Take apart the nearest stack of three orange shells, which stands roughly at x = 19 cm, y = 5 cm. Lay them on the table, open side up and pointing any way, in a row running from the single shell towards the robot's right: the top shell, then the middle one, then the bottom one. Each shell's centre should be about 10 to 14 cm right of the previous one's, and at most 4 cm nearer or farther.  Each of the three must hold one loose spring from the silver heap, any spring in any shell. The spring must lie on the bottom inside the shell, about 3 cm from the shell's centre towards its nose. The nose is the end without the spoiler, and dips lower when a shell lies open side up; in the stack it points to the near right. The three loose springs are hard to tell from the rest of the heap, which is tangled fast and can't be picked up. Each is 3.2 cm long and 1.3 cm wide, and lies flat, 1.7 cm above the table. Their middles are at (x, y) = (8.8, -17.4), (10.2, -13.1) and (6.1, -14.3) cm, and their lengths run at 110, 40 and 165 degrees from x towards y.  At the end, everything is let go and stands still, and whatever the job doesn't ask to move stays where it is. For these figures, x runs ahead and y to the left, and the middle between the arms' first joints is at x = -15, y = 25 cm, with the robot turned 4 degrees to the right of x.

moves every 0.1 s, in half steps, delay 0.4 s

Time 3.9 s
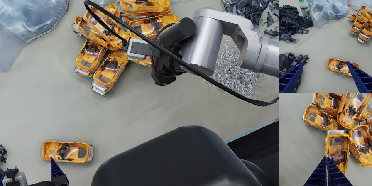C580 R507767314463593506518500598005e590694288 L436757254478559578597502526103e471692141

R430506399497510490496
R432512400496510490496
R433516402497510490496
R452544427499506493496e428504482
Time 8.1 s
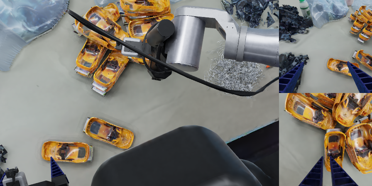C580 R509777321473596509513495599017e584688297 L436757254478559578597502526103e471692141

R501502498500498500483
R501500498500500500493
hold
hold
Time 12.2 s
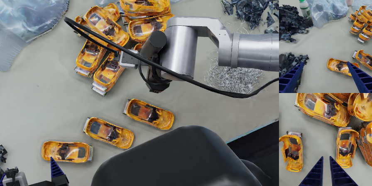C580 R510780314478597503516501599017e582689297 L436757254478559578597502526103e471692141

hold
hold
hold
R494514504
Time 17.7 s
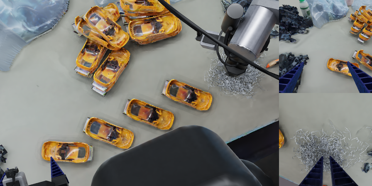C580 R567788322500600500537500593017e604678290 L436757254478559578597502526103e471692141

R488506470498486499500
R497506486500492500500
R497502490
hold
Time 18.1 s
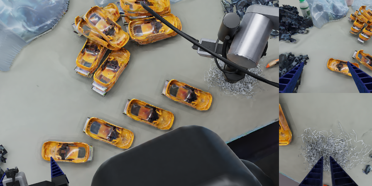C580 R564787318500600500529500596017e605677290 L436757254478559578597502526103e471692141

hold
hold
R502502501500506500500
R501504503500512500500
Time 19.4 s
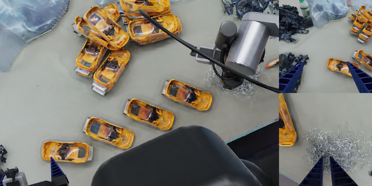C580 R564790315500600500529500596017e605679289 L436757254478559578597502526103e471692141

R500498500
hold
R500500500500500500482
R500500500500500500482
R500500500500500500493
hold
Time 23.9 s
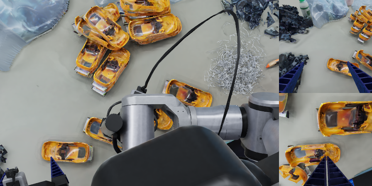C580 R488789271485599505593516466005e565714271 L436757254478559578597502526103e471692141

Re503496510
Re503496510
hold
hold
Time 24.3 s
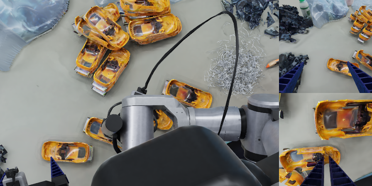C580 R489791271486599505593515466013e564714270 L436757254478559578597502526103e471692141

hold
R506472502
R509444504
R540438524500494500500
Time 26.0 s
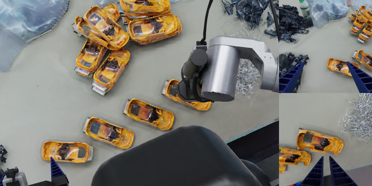C580 R541780297495600501600505506016e603689283 L436757254478559578597502526103e471692141

R569524532
R550536526
R526536510
R512530503
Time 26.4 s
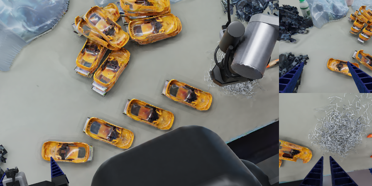C580 R563781308499600500598501522017e611679283 L436757254478559578597502526103e471692141

R503516499
R502506501
hold
hold
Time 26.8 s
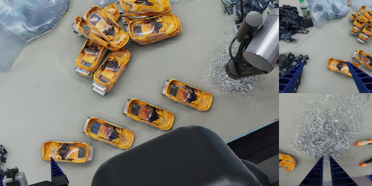C580 R572787312500600500597500522017e612679282 L436757254478559578597502526103e471692141

hold
hold
R500504500
R502506501
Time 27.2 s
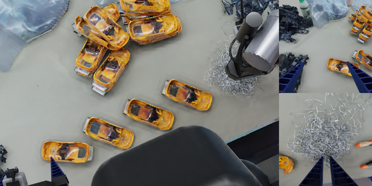C580 R572788312500600500597500522017e611680282 L436757254478559578597502526103e471692141

R504506501
R502506501
R500506500
R500506500
R502506501
R500500500
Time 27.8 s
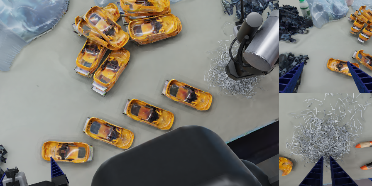C580 R572789312500600500597500522017e611680282 L436757254478559578597502526103e471692141

hold
R500498500
hold
R501500498500500500483
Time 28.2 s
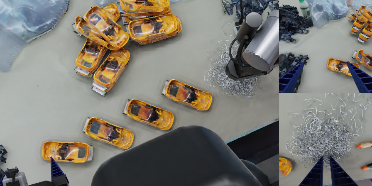C580 R572790312500600499597500522017e611681282 L436757254478559578597502526103e471692141

R503500499500500500483
R503500499500500500494
hold
hold
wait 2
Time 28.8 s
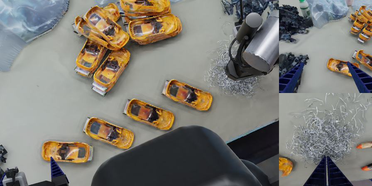C580 R572790312500600500597500523005e611680282 L436757254478559578597502526103e471692141

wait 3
R494476498500502500496
R489452496500504500496
R452448481500516504496
R418456463501526509496
R393476449500530511496
R384492445500532511496
R377498442500530511496
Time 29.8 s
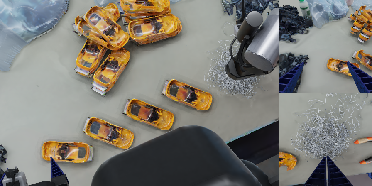C580 R570784311499600500598501518005e612678282 L436757254478559578597502526103e471692141

R378496443501530509496
R381496442500532511496
R383496443500532511496
R400504449501524509496
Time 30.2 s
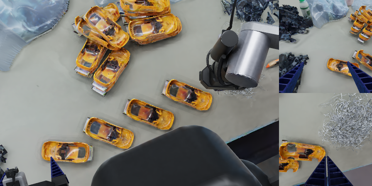C580 R549780301493600501600507494005e609684281 L436757254478559578597502526103e471692141

R412508456501518507496
R443520471499510502496
R464532481
R488524497
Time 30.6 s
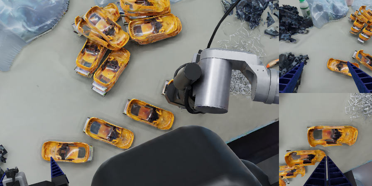C580 R526780290487599504595514471005e599697279 L436757254478559578597502526103e471692141

R496506499
R499500504
Re499506493
hold
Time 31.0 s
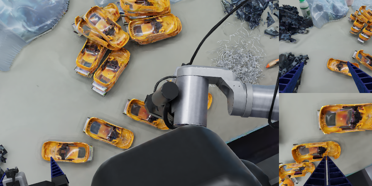C580 R515784285485599505593516465005e590704277 L436757254478559578597502526103e471692141

hold
hold
hold
R500516500500498500496
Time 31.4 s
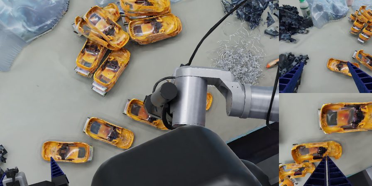C580 R515784285485599505593516466005e590705276 L436757254478559578597502526103e471692141

R497534501502496501496
R501536498
R501528496
R501514498498498499514
R499506497498498499507
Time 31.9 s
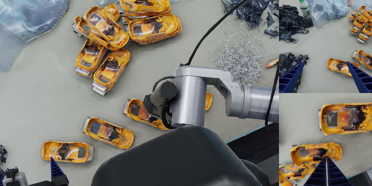C580 R514786285485599506593516466005e589705275 L436757254478559578597502526103e471692141

hold
hold
hold
hold
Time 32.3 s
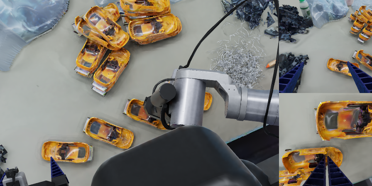C580 R515791285485599505593515467010e589706274 L436757254478559578597502526103e471692141

R503474499
R506448502
R534438529500506500500
R561442546499512497500
R592470560499520493500
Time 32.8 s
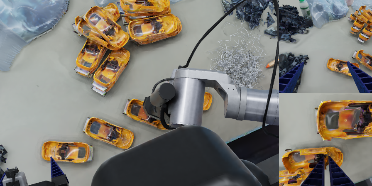C580 R515790285486599505593515468012e589706275 L436757254478559578597502526103e471692141

R598492563499522493500
R607504566497522492500
R606502568497522492500
R607504571497524492506
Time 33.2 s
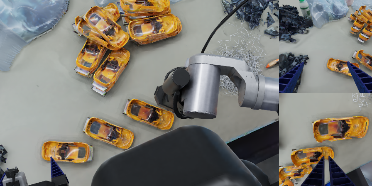C580 R524780290487599504592513463012e596700278 L436757254478559578597502526103e471692141

R606504570497524492506
R606504568497522490500
R603502567497522492500e516480498
R591508558498518495500e510490497
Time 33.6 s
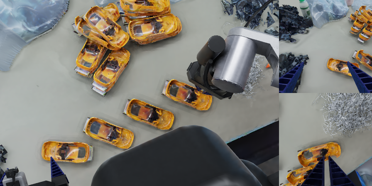C580 R544780303493600503586507449013e607691278 L436757254478559578597502526103e471692141

R581512550498516495500
R559524534500510496500
R540534529
R518534514
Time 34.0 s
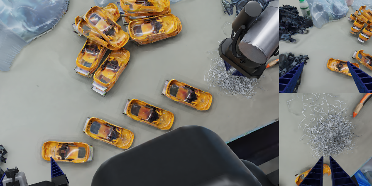C580 R565781316498600500578502437017e611685278 L436757254478559578597502526103e471692141

R509526506
R501512503
R501504503
hold
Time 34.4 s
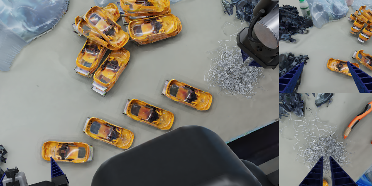C580 R575786323500600500574500433017e610686278 L436757254478559578597502526103e471692141

hold
hold
hold
R500502500
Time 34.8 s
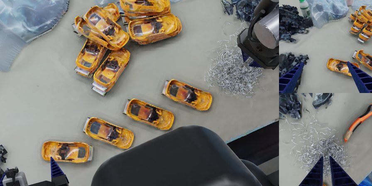C580 R576788323500600500574500433017e609687278 L436757254478559578597502526103e471692141

R500506500
R502508501
R502506501
R500506500
R500506500
R500506500
R501508498
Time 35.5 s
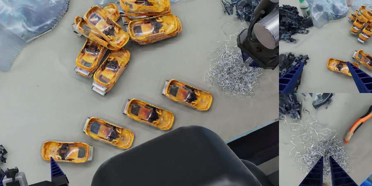C580 R576790323500600500574500433017e609688278 L436757254478559578597502526103e471692141

R500500500
hold
R501498498
hold
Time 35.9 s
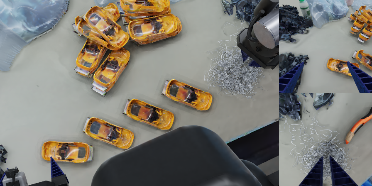C580 R576790324500600500574500433017e608688278 L436757254478559578597502526103e471692141

hold
R503498499500500500483
R503498499500500500483
R502498501500500500494
R500500500
hold
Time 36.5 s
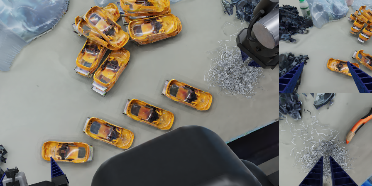C580 R576790324500600500574500433012e608688278 L436757254478559578597502526103e471692141

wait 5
R496478499500498500496
R493456495501496503496
R467450476502486505496
R443456454504478506496
R417474437504472510496
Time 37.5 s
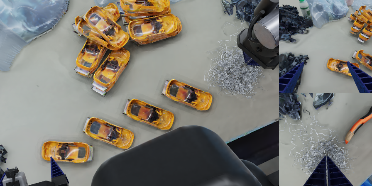C580 R576789323500600500574500433005e609687278 L436757254478559578597502526103e471692141

R410490430506470511496
R406500424504470510496
R406500424504470510496
R422506437503476510496
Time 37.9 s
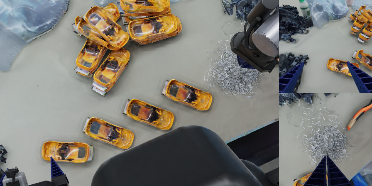C580 R568780318496600503581505442005e613684276 L436757254478559578597502526103e471692141

R432512443501480507496
R457524463501490503496
R471530476
R490522492
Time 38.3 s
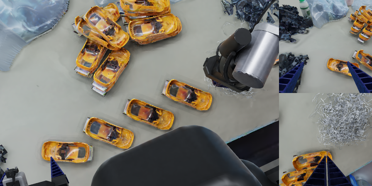C580 R550779304488599506590513460005e612687274 L436757254478559578597502526103e471692141

R495508496
hold
hold
hold
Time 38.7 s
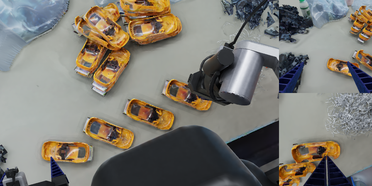C580 R542784298486599506593516466005e609692272 L436757254478559578597502526103e471692141

R497518501500496500496
R497536503499494502496
R499536502
R500528500
R498514499501498498514
R500504500501498498507
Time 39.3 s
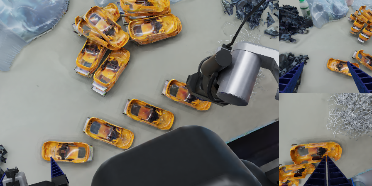C580 R541787298485599505593516467005e608694272 L436757254478559578597502526103e471692141

hold
hold
hold
hold
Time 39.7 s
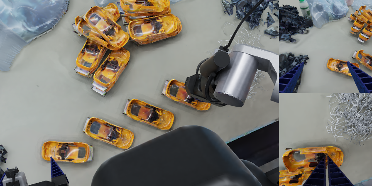C580 R541791298485599505593516468010e606696271 L436757254478559578597502526103e471692141

R503476499
R503450499
R510422506501500503537
R520410508499500502537
R536418512500500500540
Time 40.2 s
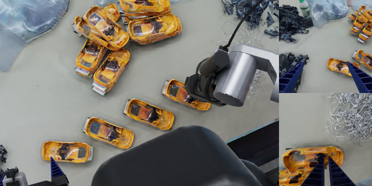C580 R541790298485599505594516468012e607695272 L436757254478559578597502526103e471692141

R542430514502500501540
R542450513503500499540
R534462511502500501529
R517480505500500500513
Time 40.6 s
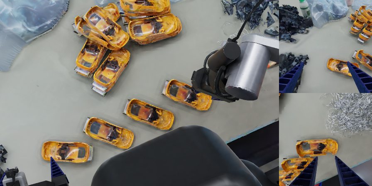C580 R544775299485599504594516468049e613687274 L436757254478559578597502526103e471692141

R507494503
hold
hold
hold
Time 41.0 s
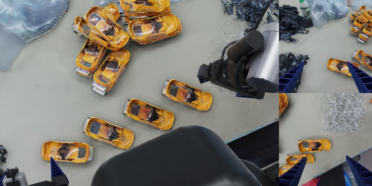C580 R552766301485599505594516468098e619676274 L436757254478559578597502526103e471692141

hold
hold
hold
hold
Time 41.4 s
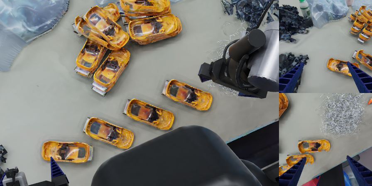C580 R552765301485599505594516469099e619675274 L436757254478559578597502526103e471692141

hold
hold
hold
hold
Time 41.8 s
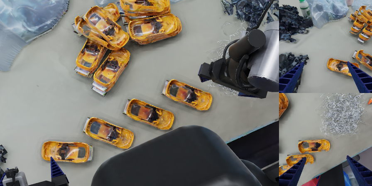C580 R552765301485599505594516468099e619675274 L436757254478559578597502526103e471692141

hold
hold
hold
hold
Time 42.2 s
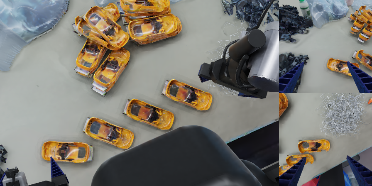C580 R552765301485599505594516468099e619675274 L436757254478559578597502526103e471692141

done
